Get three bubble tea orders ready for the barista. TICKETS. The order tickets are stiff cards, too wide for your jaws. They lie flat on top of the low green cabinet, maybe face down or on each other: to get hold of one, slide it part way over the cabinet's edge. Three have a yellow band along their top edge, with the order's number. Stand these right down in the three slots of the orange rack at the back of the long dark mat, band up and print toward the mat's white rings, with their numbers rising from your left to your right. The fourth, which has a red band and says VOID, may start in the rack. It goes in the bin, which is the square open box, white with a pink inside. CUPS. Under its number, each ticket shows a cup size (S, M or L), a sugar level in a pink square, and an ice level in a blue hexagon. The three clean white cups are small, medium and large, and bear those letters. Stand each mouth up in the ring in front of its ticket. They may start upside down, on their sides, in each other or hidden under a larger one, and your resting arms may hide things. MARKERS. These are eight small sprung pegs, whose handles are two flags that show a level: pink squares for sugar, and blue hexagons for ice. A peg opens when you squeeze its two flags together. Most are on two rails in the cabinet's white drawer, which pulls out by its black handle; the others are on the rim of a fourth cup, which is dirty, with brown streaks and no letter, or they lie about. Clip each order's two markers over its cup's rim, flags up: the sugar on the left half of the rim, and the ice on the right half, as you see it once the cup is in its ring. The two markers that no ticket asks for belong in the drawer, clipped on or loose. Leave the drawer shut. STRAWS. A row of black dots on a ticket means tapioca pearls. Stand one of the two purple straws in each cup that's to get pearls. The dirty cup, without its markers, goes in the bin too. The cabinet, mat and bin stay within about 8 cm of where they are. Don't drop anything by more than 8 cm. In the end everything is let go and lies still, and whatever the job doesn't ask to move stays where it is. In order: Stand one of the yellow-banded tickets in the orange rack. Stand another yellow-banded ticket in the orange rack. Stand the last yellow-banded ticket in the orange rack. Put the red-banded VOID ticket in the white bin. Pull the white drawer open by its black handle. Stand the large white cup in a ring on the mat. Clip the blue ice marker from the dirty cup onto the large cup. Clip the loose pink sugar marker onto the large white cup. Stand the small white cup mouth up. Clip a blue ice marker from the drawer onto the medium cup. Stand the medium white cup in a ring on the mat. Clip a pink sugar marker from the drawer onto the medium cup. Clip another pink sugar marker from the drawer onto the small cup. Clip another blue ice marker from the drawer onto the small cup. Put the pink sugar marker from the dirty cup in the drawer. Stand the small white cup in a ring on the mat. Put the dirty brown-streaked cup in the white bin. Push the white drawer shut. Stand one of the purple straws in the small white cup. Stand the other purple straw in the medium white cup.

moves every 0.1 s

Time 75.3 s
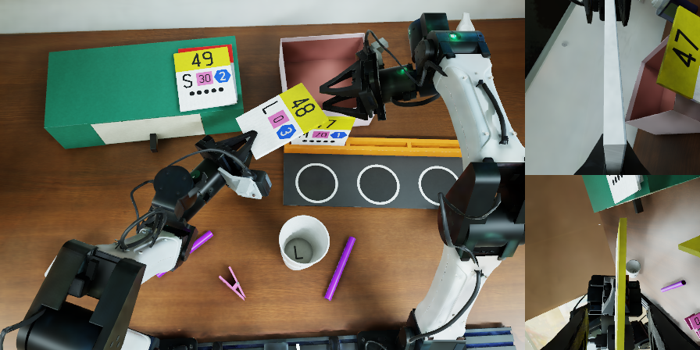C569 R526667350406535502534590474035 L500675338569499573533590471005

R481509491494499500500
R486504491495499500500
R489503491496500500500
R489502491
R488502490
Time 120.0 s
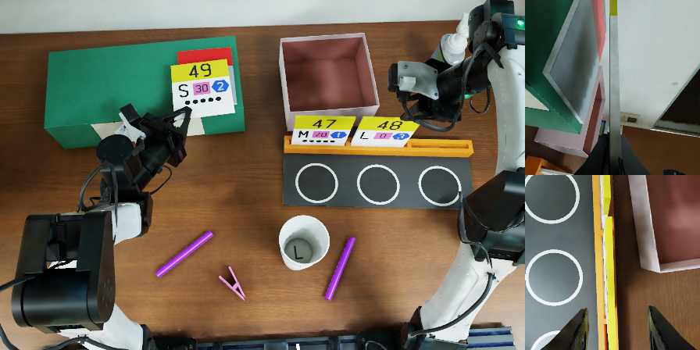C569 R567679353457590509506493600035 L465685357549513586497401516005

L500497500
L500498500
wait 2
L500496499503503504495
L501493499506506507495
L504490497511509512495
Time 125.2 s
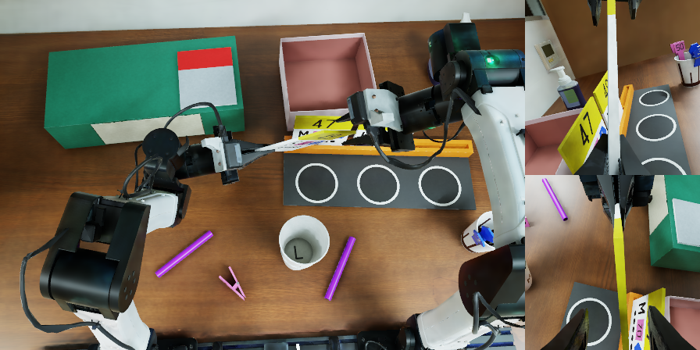C569 R533659331423564502484478596035 L507675330599495516517529406005

R496492493 L500513499497502501495
R496492493 L500508499
R496493494 L500503499
R498496496
hold
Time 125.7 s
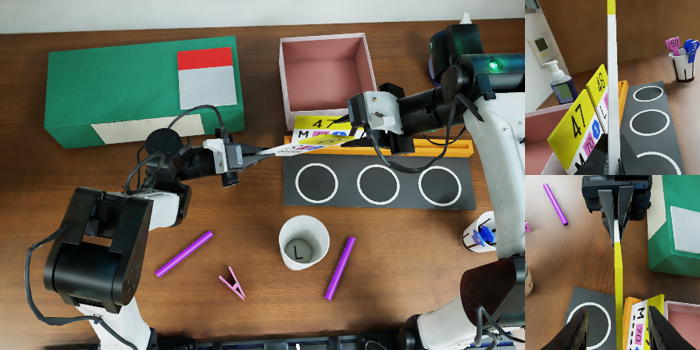C569 R532657329422563502484476596035 L507677329599496515515527405005

hold
hold
hold
hold
R495505501500499500500
R490508502500498500500
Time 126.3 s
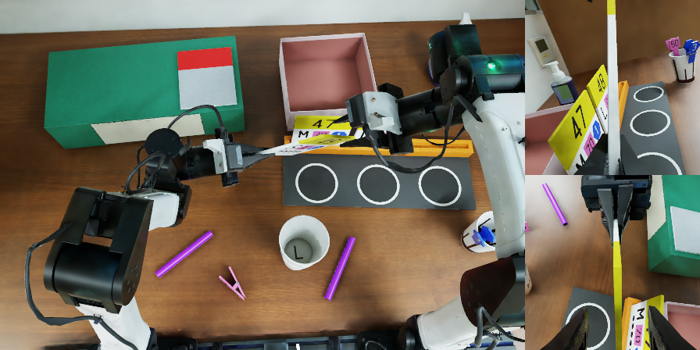C569 R531658329422563502483475595035 L507677329599496515515528405005

R487510501
R488511500
R490511500
R494507499
R495504499
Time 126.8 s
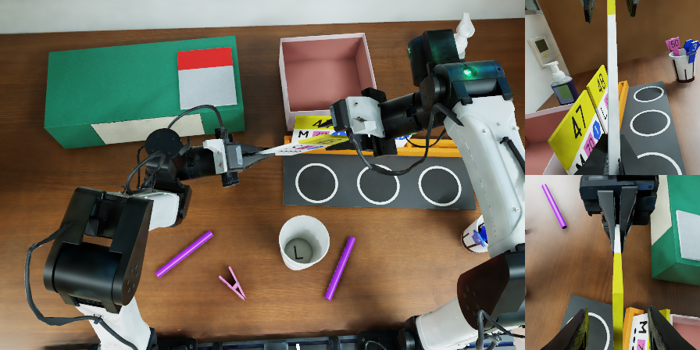C569 R527662330422562501482476595035 L507677329599496515515528405005

R495503500
R494504499
R494505499
R495505499
R498503500
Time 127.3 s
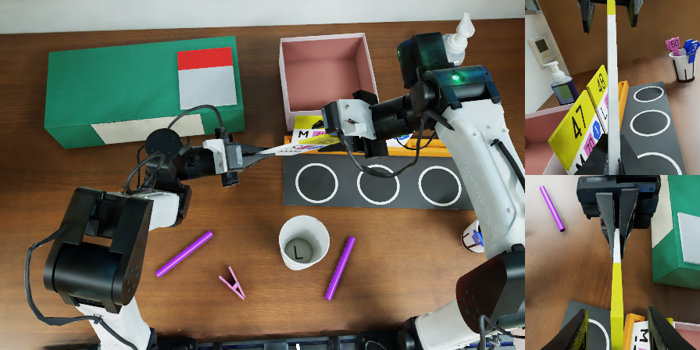C569 R524664330421562500482476595035 L507677329599496515515528405005

hold
hold
hold
R501500500500500499491
R501500500500500499491
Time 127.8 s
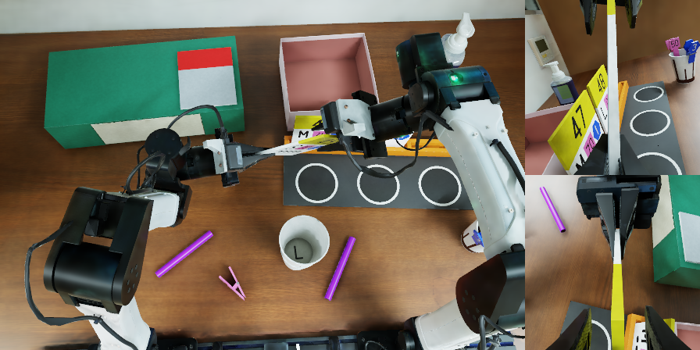C569 R524664330421562500482477596029 L507677329599496515515528405005

R501500500501500499482
R501500500501500499483
R501500500500500500486
R500500500500500500490
R500500500500500500494
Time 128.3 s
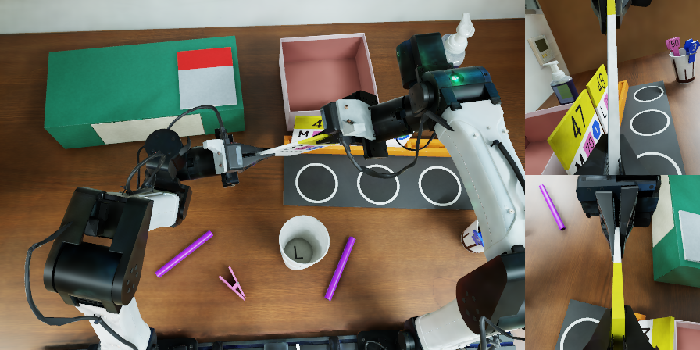C569 R524664330422562501482476596006 L507677329599496515515527405005

R500500500500500500495
R500500500500500500495
R500500500500500500495
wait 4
L500500500500500500531
L500500500500500500531
L500500500500500500520
hold
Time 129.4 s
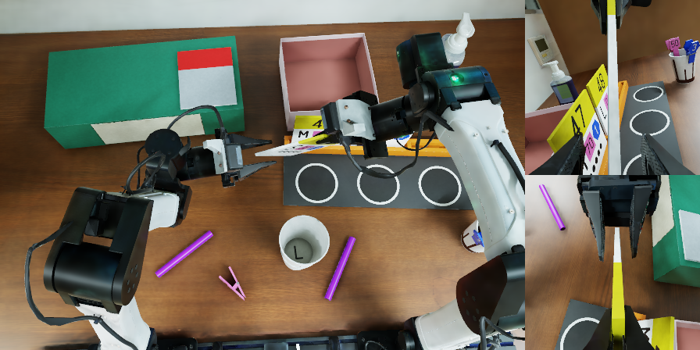C569 R524664330422562501482476596006 L507677329599496515515527405034

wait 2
L494500499
L487500498
L482500497
L478499497
L480498496
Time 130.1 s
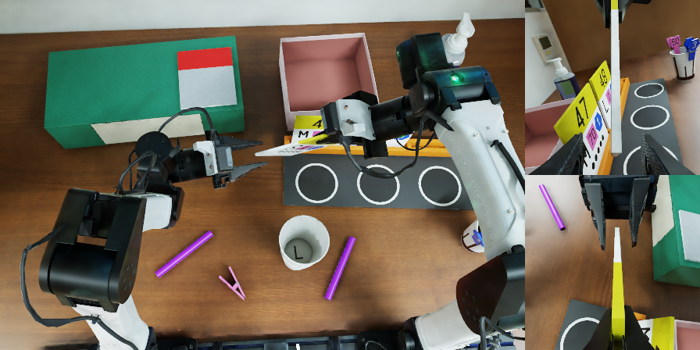C569 R524664330422562501482476596006 L502678329599496516517527405034

L487498495
L489498495
L490498496
L488497496
L488497496
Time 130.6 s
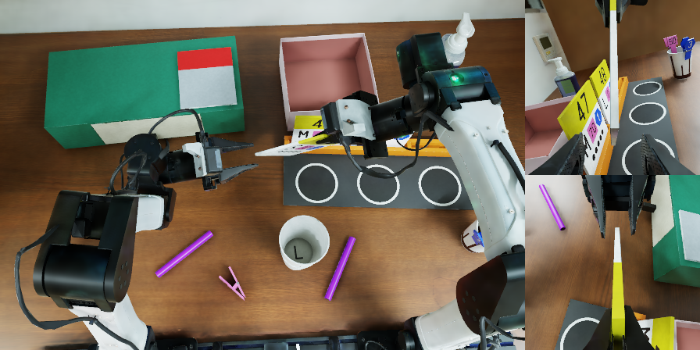C569 R524664330422562501482476596006 L498678328599496516516527405034

L488498496
L489498497
L492498497
L495499498
L496498498
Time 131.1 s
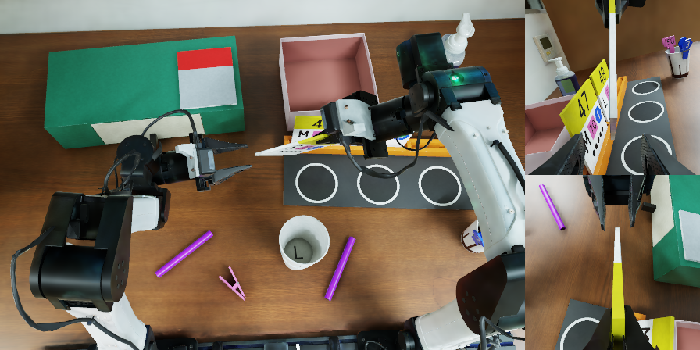C569 R524664330422562501482476596006 L496678327599495515516527405034

L496498499
L496498499
L497498499
L498498499
hold
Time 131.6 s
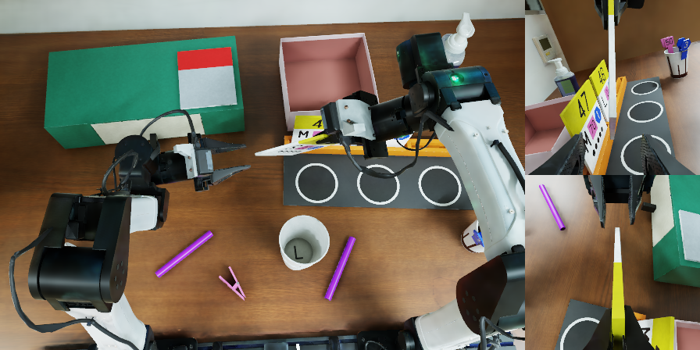C569 R524664330422562501482476596006 L495678327599495514515527405034

hold
hold
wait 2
R508494489501503497495 L492499498497495501500
R515488478503506493495 L485498495495490502500
R514488480503506493495 L487497497498491501500
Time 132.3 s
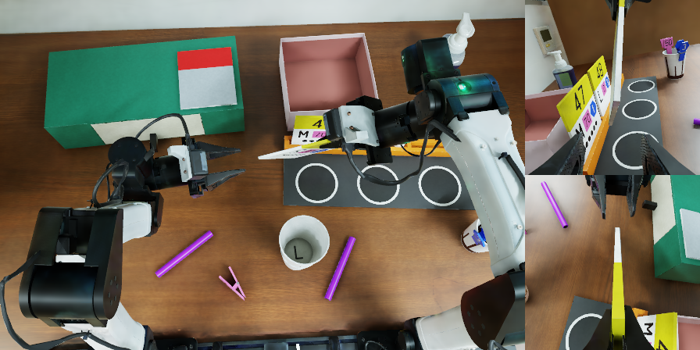C569 R526661326424564504483474595006 L493677325598497518518521404034

R521491481504507489495 L484495498499487502500
R529501481503509485495 L478500497493483503500
R526507487501508486495 L481498499496485503500
R534507493503509484495 L479495500499484504500
R540510496503509481495 L476500498494482504500
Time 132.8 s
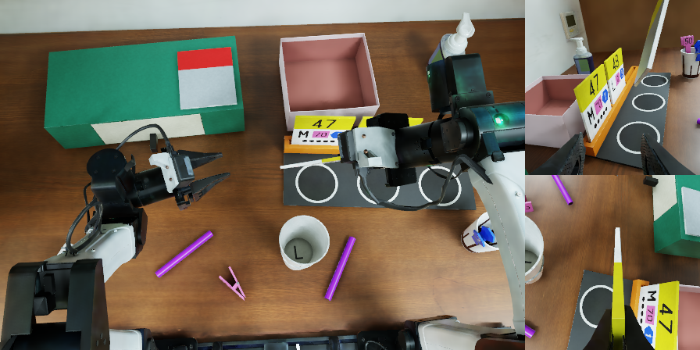C569 R534658318434574514487470594006 L485675322594503535534511407034

R548515502503509478495 L471500496492479505500
R551516507503507477495 L471496497494480506500
R542515509502505481495 L478499500497484505500
R541515513501505483495 L479501500497485505500
R543516517500505484495 L478504499493485505500
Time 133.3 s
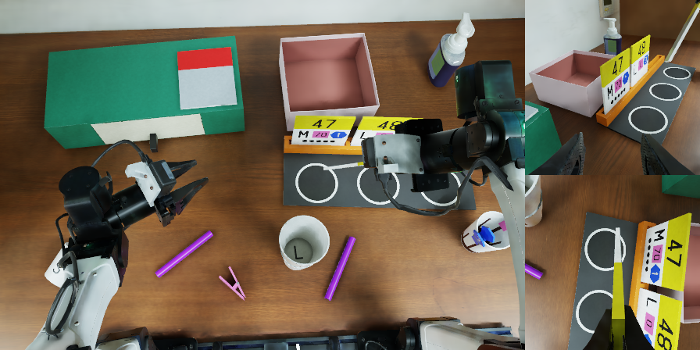C569 R550662320454586522490470595006 L475673318584512554554502416034

R544516519499506484495 L478503498494485505500
R544518521497505485495 L477499499496485506500
R544518522496505487495 L477500498495485505500
R545518523496506487495 L476500499494485505500
R544519523495505488495 L476498499495485506500
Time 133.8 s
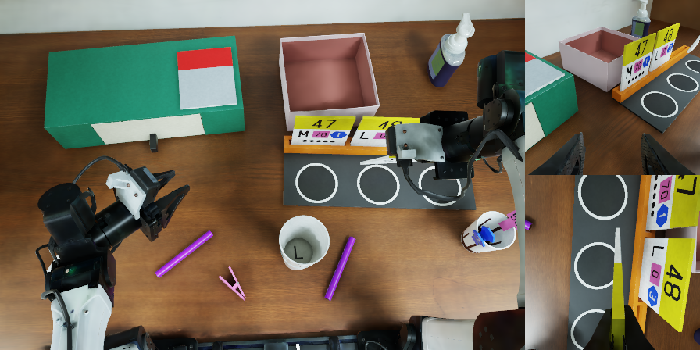C569 R565669326468593521494476597006 L467673314572522566569493428034

R544519523494505488495 L475496500495485506500
R544520524494504489495 L475491501496485507500
R543520526493504488495 L474488501496485507500
R543518528493503487495 L473488500496485507500
R541517528493503487495 L473488500496486507500
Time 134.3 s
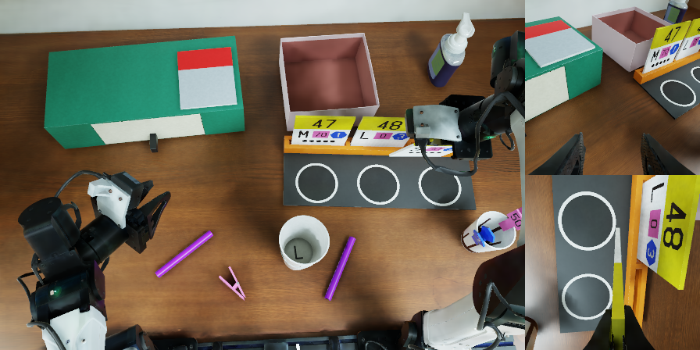C569 R579676336481597515498485599006 L459673311556533576582487444034

R539517530493504486495 L472489500495485507500
R537517533493504486495 L471488499494485508500
R532515529494504487495 L474489499495487507500
R524518526494505489495 L471488498494485508500
R517519524493507491495 L468489495492483508500
